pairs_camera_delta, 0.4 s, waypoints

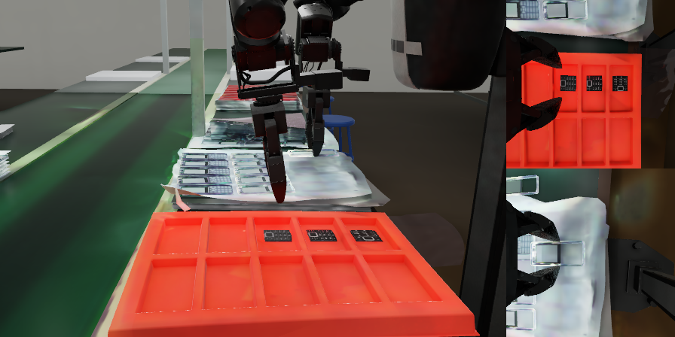R 155 -46 1280, -1 96 29, 8 29 -95, 53. L 45 44 891, 14 94 30, 5 30 -95, 61. Camera 397, 1 -96 -29

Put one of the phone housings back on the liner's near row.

R: position x=+1 y=+12 z=+2 rotation rx=-0.1 ry=+0.0 rz=-0.1 grip=-13 | L: position x=+0 y=+0 z=+0 grip=+1
